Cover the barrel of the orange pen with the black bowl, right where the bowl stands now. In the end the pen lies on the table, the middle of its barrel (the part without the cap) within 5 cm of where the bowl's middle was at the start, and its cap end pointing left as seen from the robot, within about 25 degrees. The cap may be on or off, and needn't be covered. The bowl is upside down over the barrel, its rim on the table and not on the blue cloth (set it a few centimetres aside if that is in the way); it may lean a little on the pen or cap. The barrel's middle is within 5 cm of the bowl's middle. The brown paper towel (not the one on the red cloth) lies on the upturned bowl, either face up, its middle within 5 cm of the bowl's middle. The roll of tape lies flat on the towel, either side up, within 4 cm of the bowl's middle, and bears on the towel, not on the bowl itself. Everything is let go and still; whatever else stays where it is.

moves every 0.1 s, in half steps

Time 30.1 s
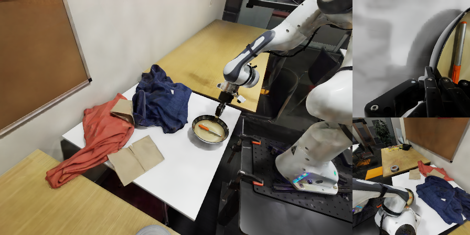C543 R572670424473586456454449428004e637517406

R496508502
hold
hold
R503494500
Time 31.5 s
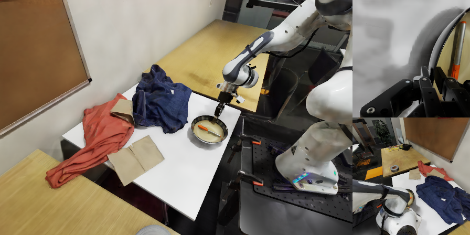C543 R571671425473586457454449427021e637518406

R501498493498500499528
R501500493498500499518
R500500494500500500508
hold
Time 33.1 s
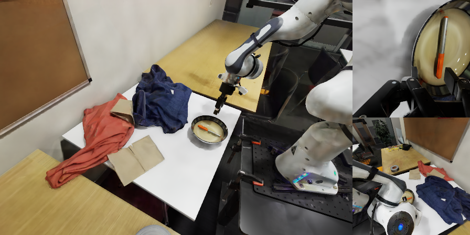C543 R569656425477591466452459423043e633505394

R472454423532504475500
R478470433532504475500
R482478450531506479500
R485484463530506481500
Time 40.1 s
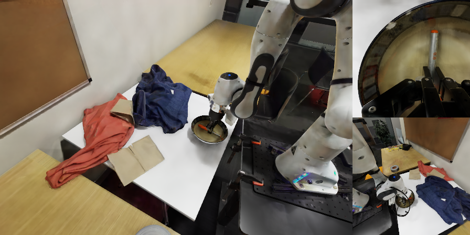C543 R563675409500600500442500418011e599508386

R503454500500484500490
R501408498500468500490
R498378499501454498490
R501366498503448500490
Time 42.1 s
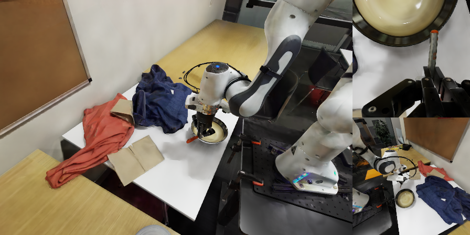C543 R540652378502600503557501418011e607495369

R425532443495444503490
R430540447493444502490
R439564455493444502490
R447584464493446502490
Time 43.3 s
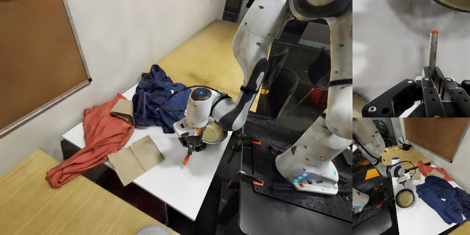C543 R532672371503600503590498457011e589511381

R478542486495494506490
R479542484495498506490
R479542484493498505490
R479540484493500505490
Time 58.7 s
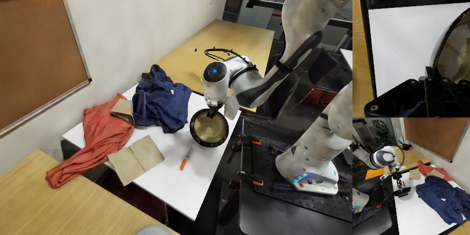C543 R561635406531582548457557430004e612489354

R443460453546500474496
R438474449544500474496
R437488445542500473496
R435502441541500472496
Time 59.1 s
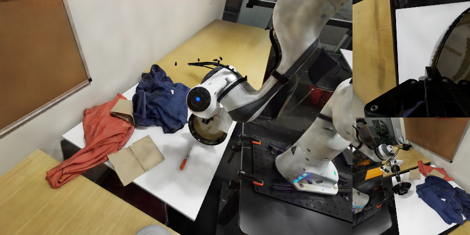C543 R555628398540564566465577446004e603492352

R435512438542502470496
R435522435540502469496
R434530432540502469496
R434538432540504469496
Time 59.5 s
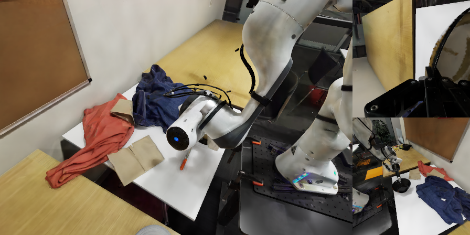C543 R548627388546542578477591465004e586502352

R440540437539504470496
R453538454530504475496
R461538463527504478496
R467532471523506480496
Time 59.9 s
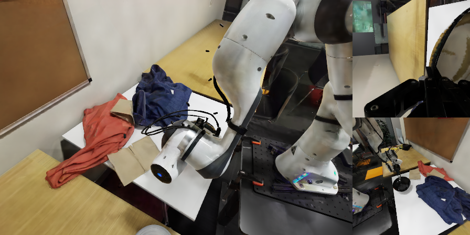C543 R541631380550525583486597480004e571516348

R471526475521506482496
R474524475520504483496
R480522477516504485496
R484522478515504486496
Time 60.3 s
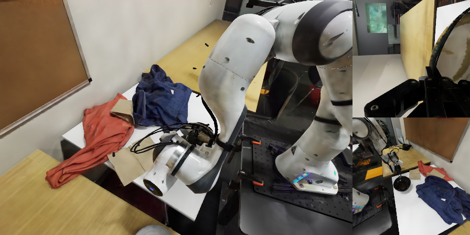C543 R538633377551515585491599488004e564525345

R486520480513504488496
R487518481512504486496
R489518482512504486496
R492516485511504488496
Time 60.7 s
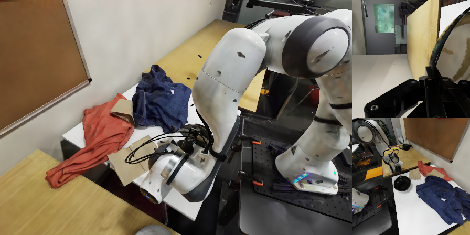C543 R536635375552509585494600493004e561531343

R496514489506504490496
R499512492505504491496
R500508494504504493496
R501506496504504493496
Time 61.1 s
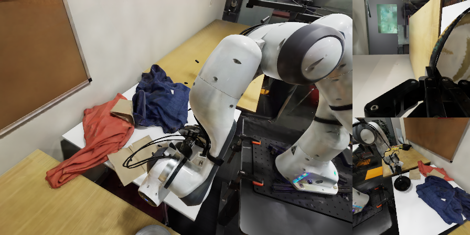C543 R536636375552507585495600495004e560533342

R502504494504502493496
R502506494501502493496
R502506494500502494496
R501504496
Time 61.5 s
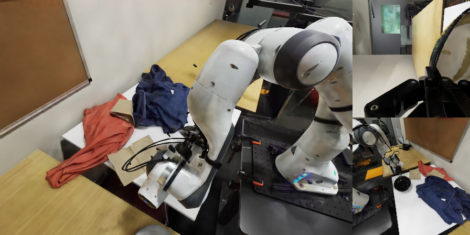C543 R536637374552505585497600497004e559535341

hold
hold
R503496500
R503496500
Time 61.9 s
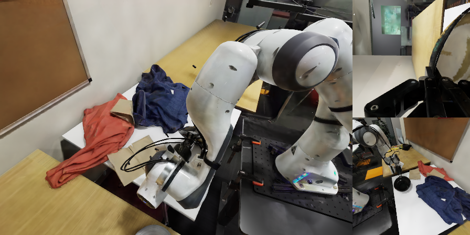C543 R536637374553505585498600496004e559536341

R503498500
R503498500
hold
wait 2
R498494496500500500514
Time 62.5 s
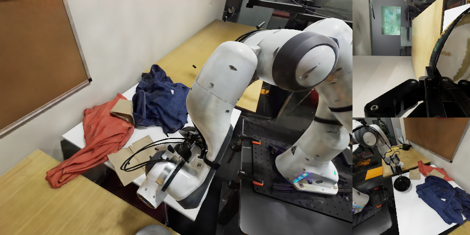C543 R536637374554505584498600496004e559536341

R494492489500500500514
R487494481500500500527
R481502473499500502517
R476514466489498506528
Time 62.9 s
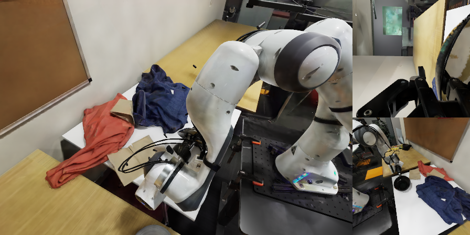C543 R535635372554504584498600497030e559536340

R475524462481500513521
R475540462473500516525
R475550462467500519515
R476560466465500522528
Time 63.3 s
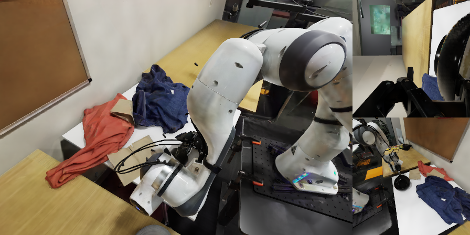C543 R531638366553515584492599487058e559535339

R478570470461500524519
R484578476461500524523
R492582479463500524513
R493590478465502522513
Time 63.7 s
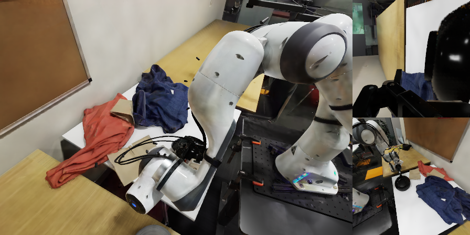C543 R527649363550534580483594470084e560533342

R495592475467502522500
R498574477476502519500
R500568479480502517500
R500564479483502514500
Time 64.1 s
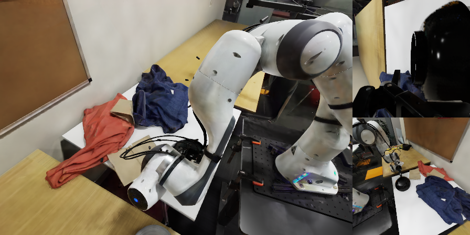C543 R526657361547546575477589460087e560533344

R498562477484502515500
R499558480485502514500
R499554483487502512500
R498548485491502511500
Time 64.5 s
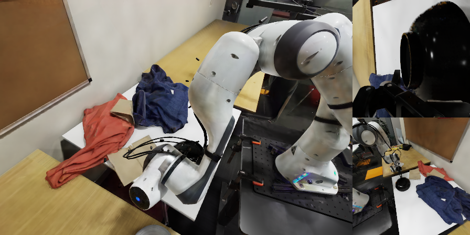C543 R526663359546551572475586455087e560533345

R498546487491502511500
R496544486492502509500
R496544486492502509500
R495544488494502510500
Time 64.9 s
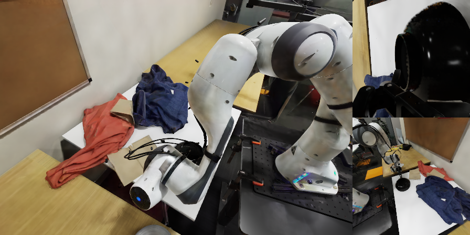C543 R526665358546554571474584453087e560534345

R494540489494502510500
R494534492495502509500
R492530493496502507500
R492526493496502507500
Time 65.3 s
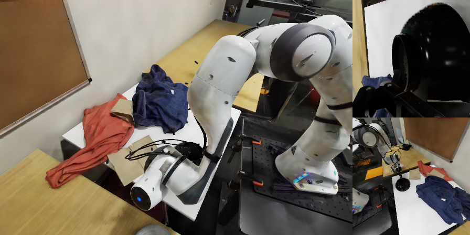C543 R526667358546554570473584453087e559535346

R492526493496502507500
R492526493496502507500
R494522495498500506500
R495516496
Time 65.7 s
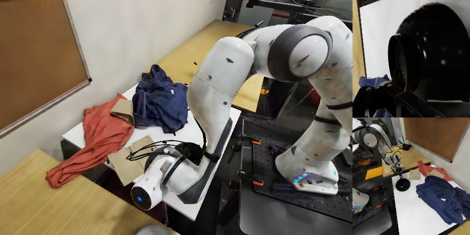C543 R526669357545556570471583452087e559536346

R497508497
R497502497
hold
hold
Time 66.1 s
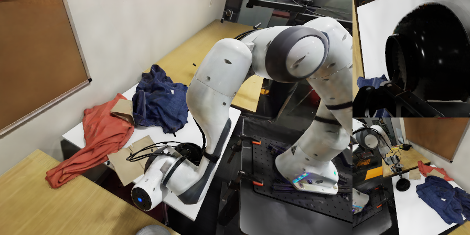C543 R525670357544557569470582452087e559537347

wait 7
R489498482
R476498461
R463470442500492500500
R458442429500484500500
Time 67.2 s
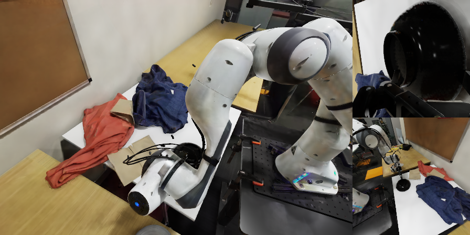C543 R521669352541558570469581450087e559536345

R454416431500470497500
R448400438498458496500
R437416453500448497491
R434438466501444496491
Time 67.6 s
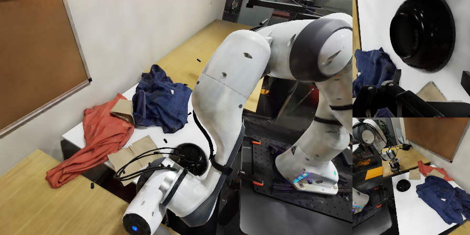C543 R511658342526559576479580445081e561531338

R436470476501442496487
R433494479500442494493
R429508478500442494488
R428510477500442494493
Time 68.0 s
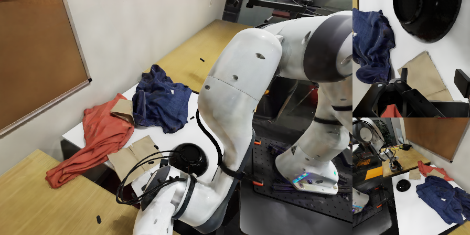C543 R500656337503559581495581441067e562529335

R423510475500440494488
R422512474501440496493
R423512473501440496488
R423512473502442494493
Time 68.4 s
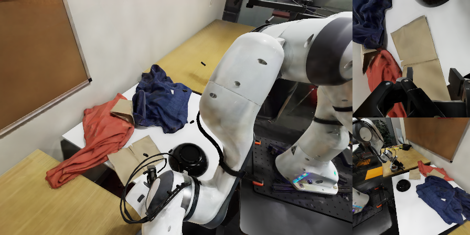C543 R487657333479559578513581443053e562530333

R425514474502442494488
R423514473502442494494
R428524477502442494490
R438532483502444494495
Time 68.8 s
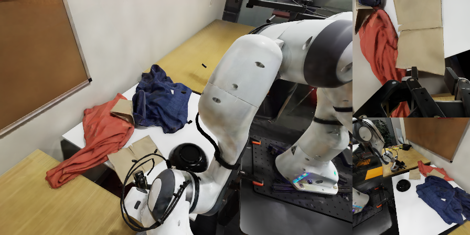C543 R474659328458558570528581449041e562530333

R460532489502458494495
R477540496502468494500
R487542499501474493500
R490544502500478494500
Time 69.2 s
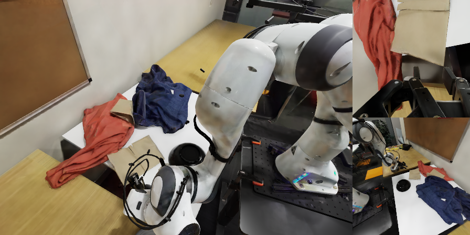C543 R469663328447558562537581455038e561532334

R493540505501480496500
R496536505501484496500
R497532503500486497500
R497530503498488496500
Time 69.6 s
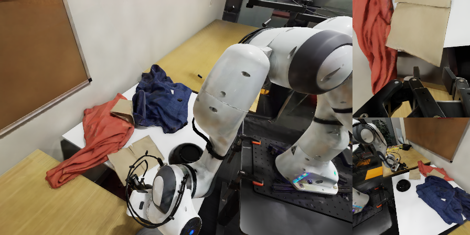C543 R468667328443558559541582459038e560533335

R497530503497490497500
R496530505497490497500
R497526503498492499500
R497520503
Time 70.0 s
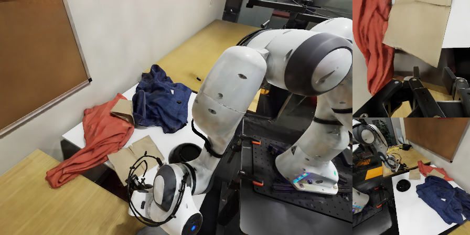C543 R467669329441558556543581461038e560534335

R499516502
R498514499
R498512499
R498512499
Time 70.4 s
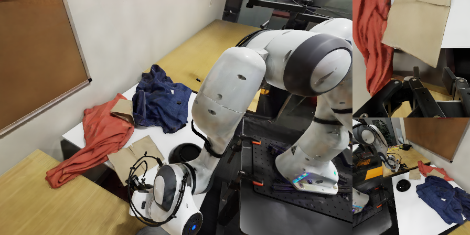C543 R468670329441558556544581461038e559535335

R499510502
R497508500
R497504500
R497502497
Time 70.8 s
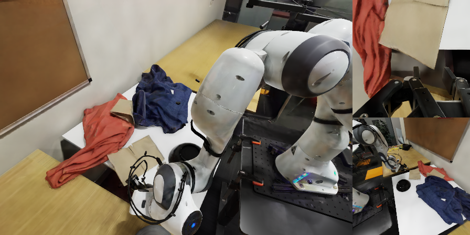C543 R467671329441559555544581461038e559535335

hold
hold
hold
hold
